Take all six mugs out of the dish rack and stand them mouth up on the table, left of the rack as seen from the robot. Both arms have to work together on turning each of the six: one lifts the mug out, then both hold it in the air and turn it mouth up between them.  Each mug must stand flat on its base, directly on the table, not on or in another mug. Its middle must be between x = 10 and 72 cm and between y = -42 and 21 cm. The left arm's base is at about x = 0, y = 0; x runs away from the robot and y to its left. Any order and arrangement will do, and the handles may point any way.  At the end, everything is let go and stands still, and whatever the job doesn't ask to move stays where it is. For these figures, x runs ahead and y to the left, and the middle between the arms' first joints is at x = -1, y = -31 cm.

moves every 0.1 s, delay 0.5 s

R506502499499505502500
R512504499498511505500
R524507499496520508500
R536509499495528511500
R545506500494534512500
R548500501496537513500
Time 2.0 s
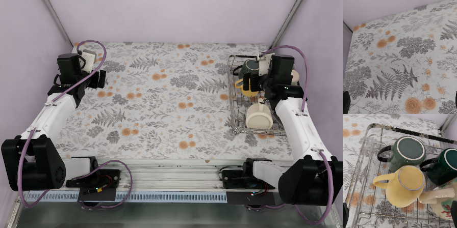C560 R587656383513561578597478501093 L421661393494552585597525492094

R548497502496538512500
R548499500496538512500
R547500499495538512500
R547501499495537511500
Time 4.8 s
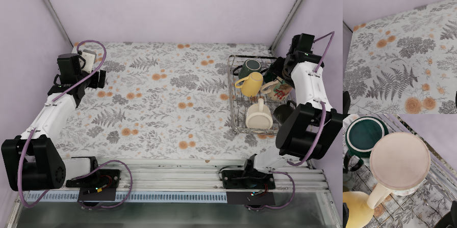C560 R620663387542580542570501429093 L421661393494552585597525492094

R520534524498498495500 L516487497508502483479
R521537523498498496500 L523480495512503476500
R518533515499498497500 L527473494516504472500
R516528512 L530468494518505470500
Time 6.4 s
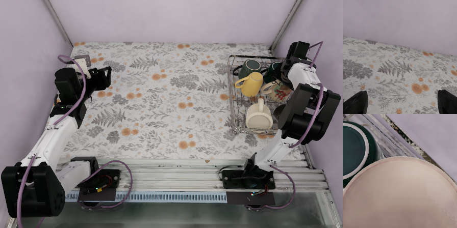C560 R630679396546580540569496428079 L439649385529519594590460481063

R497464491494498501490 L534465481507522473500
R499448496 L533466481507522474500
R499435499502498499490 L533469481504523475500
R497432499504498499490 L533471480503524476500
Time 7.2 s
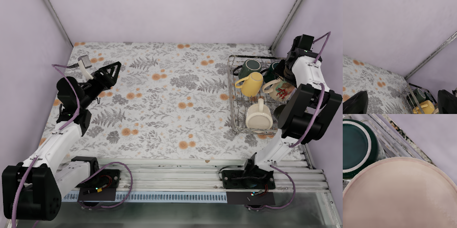C560 R629669394542583535570495429080 L455637379557489582550426455063

R419429480522490526490 L531473477498528482500
R412421479526489527490 L531472477498528483500
R412421479527490527490 L531470477498529486500
R413424479526490528490 L530466477498529487500
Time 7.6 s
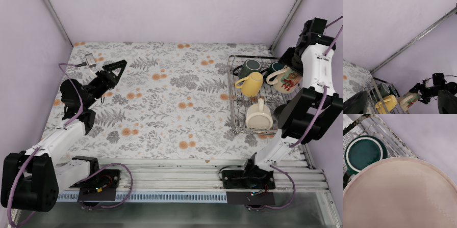C560 R625656393536586537571501429080 L464631375569477568524418448063

R415427481525490529490 L530461477499529488500
R415429482525490530490 L529462477499528489500
R416428482526490530490 L526469483499524492500
R416425481527490530490 L523475488499520494500
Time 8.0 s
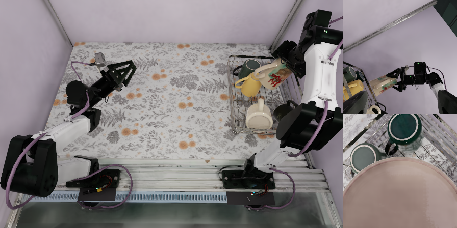C560 R604641386513585551572527436080 L473629371580470552497412453063

R417420481529490531490 L515481492501513496500
R418416483531491532490 L509485493502508497500
R420412485532491533490 L504488494503504498500
R421411486533492534490 L502488495503503498500
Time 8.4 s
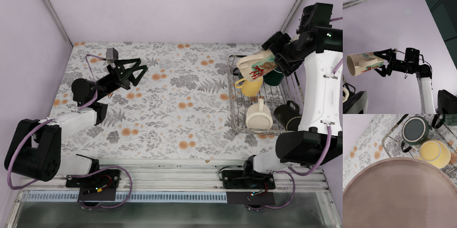C560 R581627380491577562566552446080 L482622366587463532477411461063

R424413486532492535490 L502489497503502499500
R425414485531493536490 L502490497503502499500
R429415484530493536490 L502490498503502499500
R432413482529493536490 L502490498503502499500
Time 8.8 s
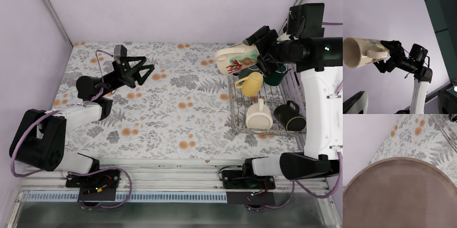C560 R557613372468562571555573461080 L485620365589461525471411465063

R443423481525492532490 L502490498503502499500
R454432481521492527490 L502491498503501499500
R473442489518496522490 L502491499503501499500
R487450496515499519490 L502491499
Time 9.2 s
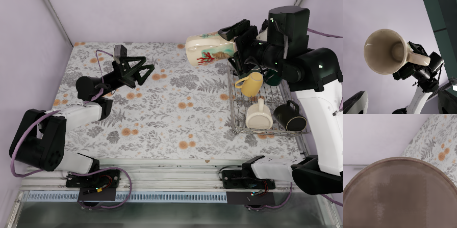C560 R532601365447542573541589479080 L485620365589461524470411465063

R495456501513500516490 L502491499
R497459502512501515490 L502491499
R497459500512500515490 L502491499
R497459500512499515490 L502491499
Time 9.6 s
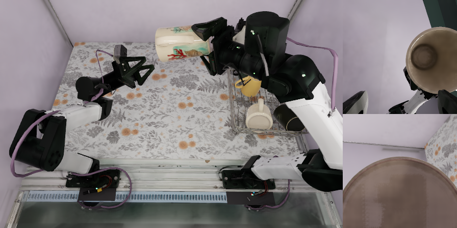C560 R515593359434526571529595491080 L485620365589461524470411465063

R497459499512499515490 L502492499
R496459498512499514490 L502494499
R497459498512499514490 L501497499
R497459498512499514490
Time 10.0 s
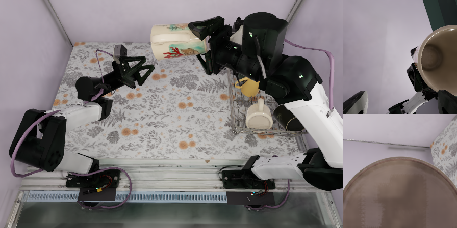C560 R515592359435525572528596492080 L485620365589461524470411465063

R496459498512498514490
R496459498512498514490
R496459498512498514490
R496459498512498514490
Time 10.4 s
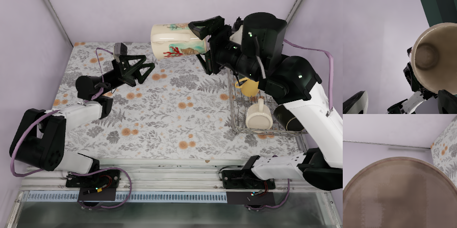C560 R515592360435525572527596492080 L486618364589459522469412463063

R496459498512498514490
R496460498512498514490
R497462498511498513490
R497466497510498512490
R498470497509498510490
R498472496508498510490
R498473496508498509490
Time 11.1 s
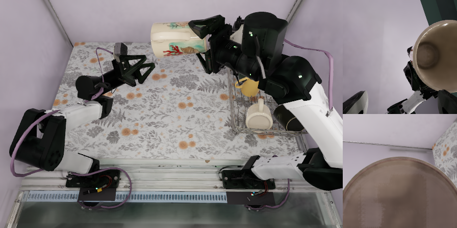C560 R515591360435522573525597494080 L486617364589459522469412463063

R498473496508498509490
R499473496508498509490
R499473497508498509490
R499473496508498509490
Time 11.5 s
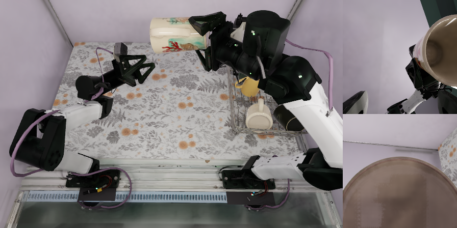C560 R514589360434519573523597495080 L486617364589459522469412463063

R499473496508498509490 L501495503500501501500
R499473497508499509490 L501489505501502502500
R499473497508499509490 L502484509502501502500
R499473497508499509490 L501485512502500503500
R499473497508499509490 L511484518501499503500
R499473497508499509490 L520482523500497503500
R499474497508499509490 L533481522500497503500
R500476497507499508490 L542483518500497502500
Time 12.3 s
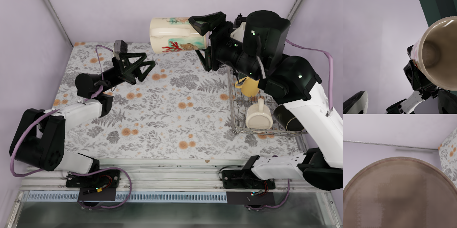C560 R514589360434519573523597495080 L486613365589459519468414461063

R501481498506499507490 L538489515500497501500
R502484498504499505490 L530493514500496501500
R502485497504499505490 L516499513500495501500
R503486497504500504490 L506500509500496500500
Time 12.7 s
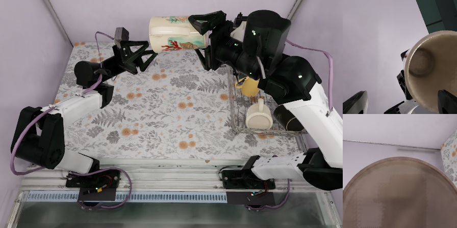C560 R514587360433516573521598498080 L491604368590459517469415458062

R502482497504500506490 L503505507500497501460
R502479497505499508490 L503509507500497503460
R502473495507498515490 L504518507499498510460
R501465492510496524490 L505528507497498517476
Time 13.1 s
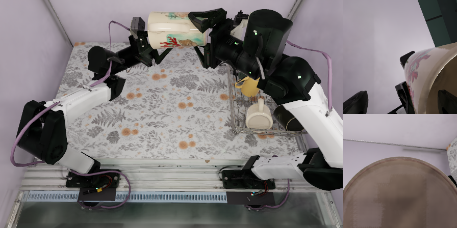C560 R513586360433514573519598499080 L502600369590459515468415459062

R504468486512494535490 L501530503498499527481
R506466482511492547490 L494523497504498532488
R505471481512491552490 L490516492508497536490
R505477481510490552490 L488514488508497537490
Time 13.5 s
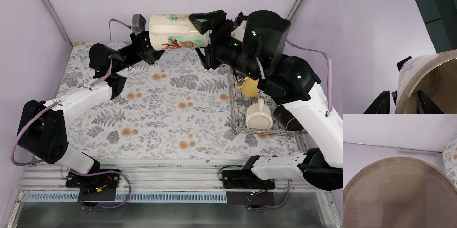C560 R514588361435516575522598497080 L502598370590459516469415457019

R503483482509490552490 L486512486509497538490
R504489483507491551490 L485511484510498539490
R504493483506491550490 L486509482511499540490
R506499485505492549490 L488509484511500540490
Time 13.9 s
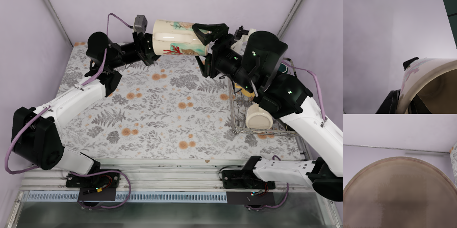C560 R516594359434501575504600503080 L502603369597483516491408461011

R506506488503493545490 L490507488512500537490
R502512491501494540490 L491504490512500533490
R497514494499494530490 L495498492513502524490
R494517496498494521490 L499490496514503516490
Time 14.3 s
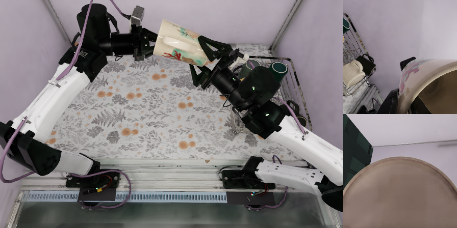C560 R515599356435470570467594509080 L499600365597516519523413457011

R494514498497494511514 L502486499515504507490
R492515500496495505514 L504483501515505500490
R496517497495495501514 L503484501515506497490
R497522495495497497500 L502483501512505496490
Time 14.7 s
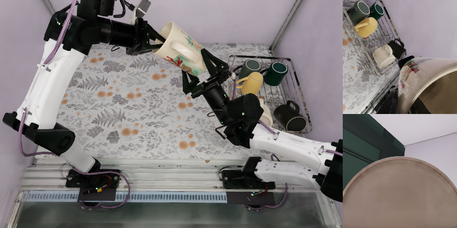C560 R515605353447448567438577511080 L499600362586546522551426455010

R501534488496499491500 L495490503511504497490
R504546484496501485500 L487495505510504499490
R507555490497506473500 L468510513510502504490
R508559499499510462500 L449519519510500508490
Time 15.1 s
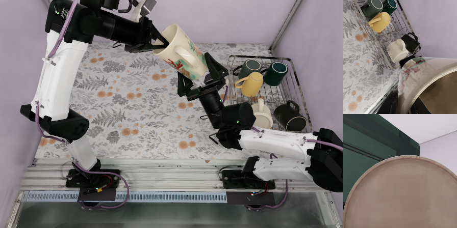C560 R515605352453442566429569510092 L499600361582552522556433450010

R512556512502516454500 L428533526509497513491
R513559521503519447500 L418541526508497516491
R505572529500520440500 L418544526508498516491
R499581531497519436500 L419545527508499516491
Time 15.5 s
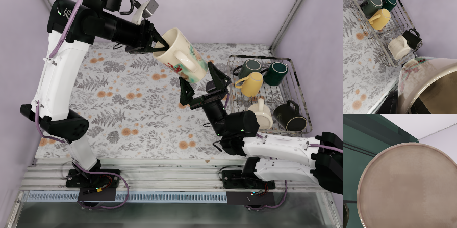C560 R518612345449443564430571507093 L498603362581555520556436447010

R498584530495516435500 L420545529508499517491
R501582528494514436500 L420544531508498517491
R506578527493511437500 L420546534506497518491
R511572525491509439500 L419551539505496518491
